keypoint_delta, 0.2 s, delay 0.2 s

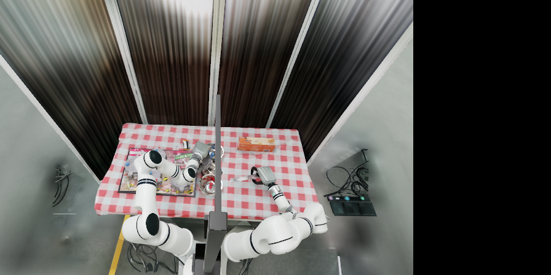R 288 1277 591, -73 67 12, -19 -37 91, 24, tips -22 99 111, -39 119 135, -35 88 77, -47 85 61, -66 89 51. L 12 1235 682, 18 98 -7, 37 0 93, 92, tips 8 77 134, 22 155 141, 29 86 94, 42 85 73, 60 88 60. Camera 1352, 2 83 56, 100 -2 0

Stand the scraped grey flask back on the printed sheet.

R500500500496491522505508479t500500500i500500500 L457499505467500498534501530t500500500i500500500
